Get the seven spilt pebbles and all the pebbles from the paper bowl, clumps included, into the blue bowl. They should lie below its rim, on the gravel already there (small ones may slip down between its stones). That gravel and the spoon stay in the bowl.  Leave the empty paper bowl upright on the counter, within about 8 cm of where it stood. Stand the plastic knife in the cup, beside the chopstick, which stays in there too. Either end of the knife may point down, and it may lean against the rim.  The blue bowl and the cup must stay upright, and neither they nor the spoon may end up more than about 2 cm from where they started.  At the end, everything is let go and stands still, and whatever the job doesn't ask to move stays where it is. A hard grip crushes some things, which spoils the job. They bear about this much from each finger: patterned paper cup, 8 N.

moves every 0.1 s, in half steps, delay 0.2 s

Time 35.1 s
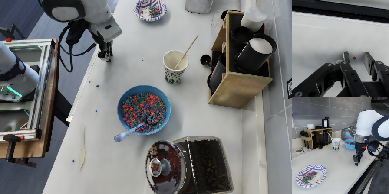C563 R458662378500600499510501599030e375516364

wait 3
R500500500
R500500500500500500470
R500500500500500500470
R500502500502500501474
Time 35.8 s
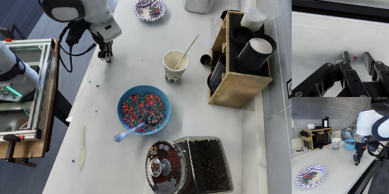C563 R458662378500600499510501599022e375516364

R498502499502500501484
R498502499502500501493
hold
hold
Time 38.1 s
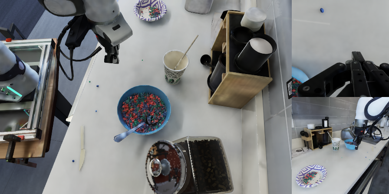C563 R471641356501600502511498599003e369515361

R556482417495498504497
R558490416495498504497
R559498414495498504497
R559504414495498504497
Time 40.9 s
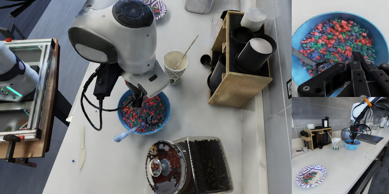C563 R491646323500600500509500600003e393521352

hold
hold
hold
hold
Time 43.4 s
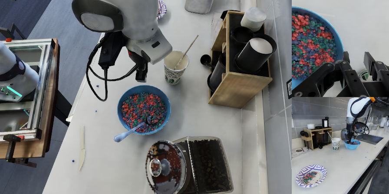C563 R493641345502600500508500600031e388519357

R484490575500504504500
R484494578
R483498579
R484502589
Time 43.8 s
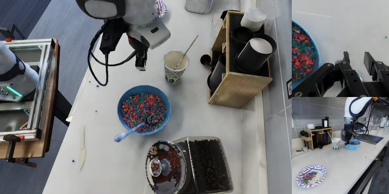C563 R493641357501600500509500600031e388519359

R485502573
R487522565
R490544557
R495560553
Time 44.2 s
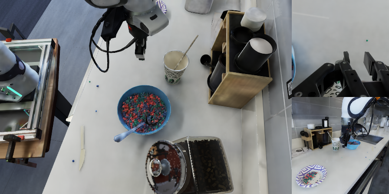C563 R492642367500600500509500600031e388519361

R500556545
R503558533
R504554519
R505550510
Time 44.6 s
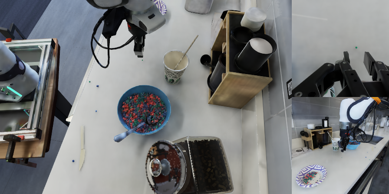C563 R491650374500600500509500600031e392520362

R503546507
R503538507
R503530507
R503526507
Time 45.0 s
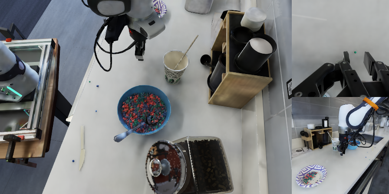C563 R491657375500600500509500600031e396522362

R503522507
R501522506
R501522506
R501518506
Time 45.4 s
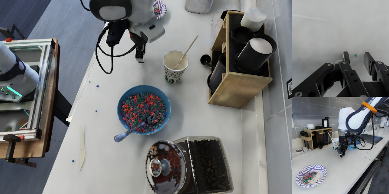C563 R491660375500600500509500600031e398523362

R501512506
R501508506
R501504506
R501502506
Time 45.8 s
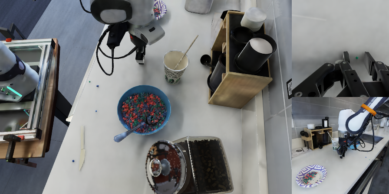C563 R491662375500600500509500600031e399524362

R502502504
hold
hold
hold
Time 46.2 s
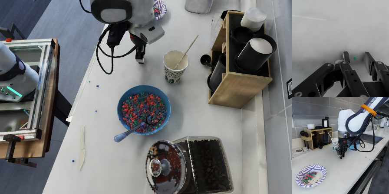C563 R491662376500600500510500599031e400524363

hold
hold
hold
hold
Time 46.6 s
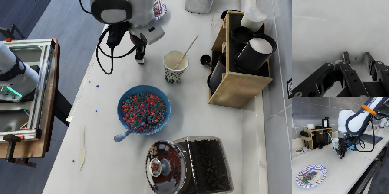C563 R491662375500600500511500599031e400524363

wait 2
R502502501
R502502501500500500470
R502500501500500500470
R500502500500500500473
R498502499500500500483
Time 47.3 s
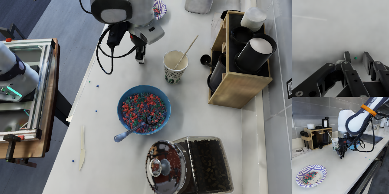C563 R491662376500600500510500599018e400524363

R498502499500500500493
hold
hold
hold
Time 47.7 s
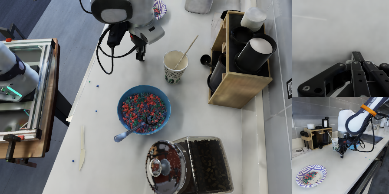C563 R492662375500600500511500599003e398523362

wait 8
R499466476
R496430453500502500498
R494398423
R488374405502502501498
R483382402
R479400409
R478422422504498505498
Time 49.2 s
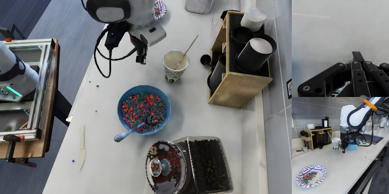C563 R493649360502600498514502599003e392521360

R478448425506498506498
R480462423506498506498
R482470423507498507498
R484478419508498505498
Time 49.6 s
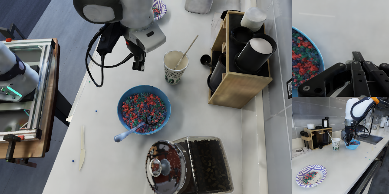C563 R491643348502600497515503599003e387519358

R486482420507498504498
R489486427507498504498
R493488451507498504498
R497496463507496504498
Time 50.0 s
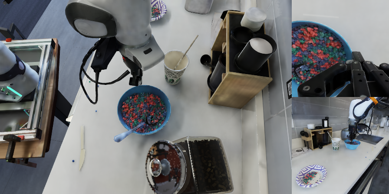C563 R489643332502600497516503599003e387519356

R501502472508496503498
R502506475508496503498
R503506476508498503498
R507504481508498503498
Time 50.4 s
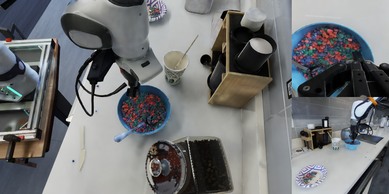C563 R488644327501600497516503599003e388519354

R510502485507498500498
R510500488507496500498
R512498489507496500498
R512498489507496497498
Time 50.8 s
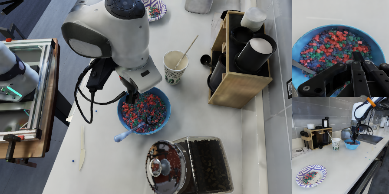C563 R487646324499600497517503599003e390520353

R512498489507498497498
R510496495507498497498
R512492500506496499498
R511490505506496499498
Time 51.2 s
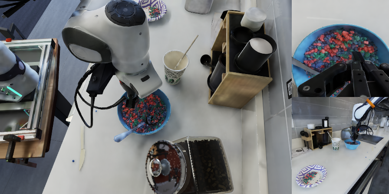C563 R487648321499600497517503598003e390520353

R513490506507496497498
R511490505506496499498
R510490506506496499498
R508490505506498499498
R505494503
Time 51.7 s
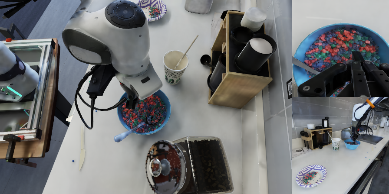C563 R488647321500600498516502599003e391520352

R501496503
hold
R496500502
R495500504
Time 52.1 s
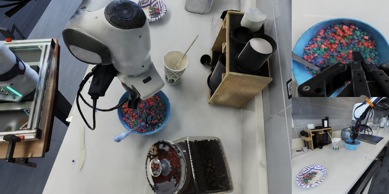C563 R489647321501600500516500599003e391520352

R496500502
hold
hold
hold
